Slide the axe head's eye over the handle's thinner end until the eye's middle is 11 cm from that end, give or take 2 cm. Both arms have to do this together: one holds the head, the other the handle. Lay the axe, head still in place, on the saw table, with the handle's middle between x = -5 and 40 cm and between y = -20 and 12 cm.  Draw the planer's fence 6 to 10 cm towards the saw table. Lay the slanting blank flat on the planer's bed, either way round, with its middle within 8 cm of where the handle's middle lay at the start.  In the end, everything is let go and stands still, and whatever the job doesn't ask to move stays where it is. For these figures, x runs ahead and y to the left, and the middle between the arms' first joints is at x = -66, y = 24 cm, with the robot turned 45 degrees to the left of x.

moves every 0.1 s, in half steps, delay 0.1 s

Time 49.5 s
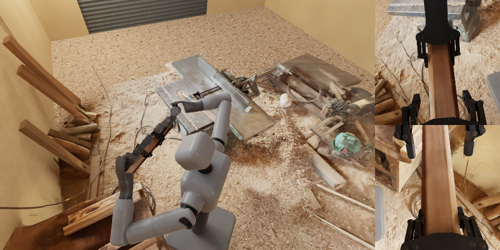C550 R437780443442566453420466550052e553735496 L432767428517567572579534450071e422757309

L501490494e500482488
L500490496e500480488
L497492495
L500492496
L500492496
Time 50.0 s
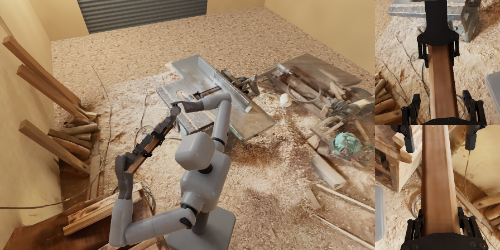C550 R437780443442566453420466550052e553735496 L432765427517567572579534450071e422755308

L501492494
L501492494
L501490494
L500490496e501484490
L500490496e501482490
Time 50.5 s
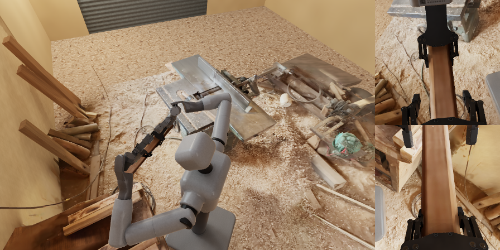C550 R437780443442566453420466550052e553735496 L433763426518567572579533449071e422753307

L495496496
hold
hold
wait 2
R498500508499504498490e503502501
R494500539493514500490e517510496
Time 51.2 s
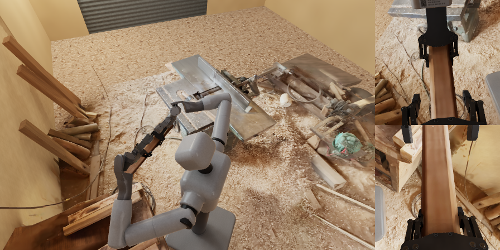C550 R437779444442566453421466551052e555737496 L433763426517567572580534450071e422752306

R493506581486526500490e538524492
R497514628481542500490e558534486
R513522668476554499490e576542477
R539538704471564500490e590544466
R574556733470572498490e600544452
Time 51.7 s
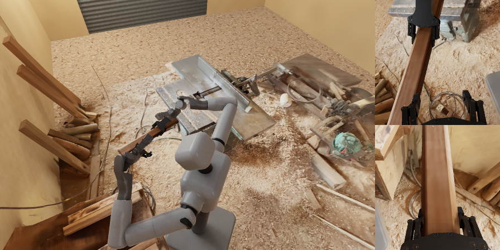C550 R439783477426558467446478581052e569744491 L433763426517567572580534450071e422752306

R620574749470580498490e606542436
R671584749472586497490e608534421
R725596738474590493490e605522408
R650562636485554495490e562510441
R678560616487554494490e556504435
